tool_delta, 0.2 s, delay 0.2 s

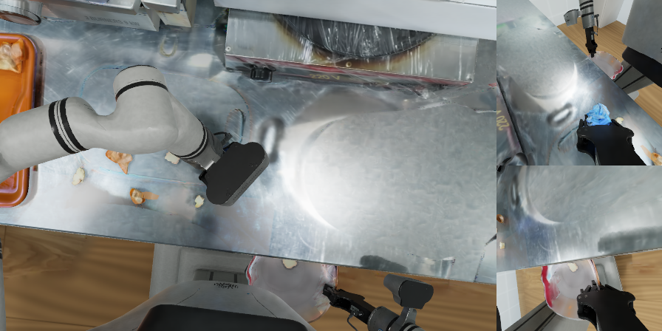R 212 870 -297, -47 87 15, 83 49 -26, 4. L -5 735 -31, 28 92 -26, -70 1 -72, 37. Camera 808, 4 100 -2, 100 -4 0

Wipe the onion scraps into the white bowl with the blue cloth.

R500500500500500500496 L449503479500501496463
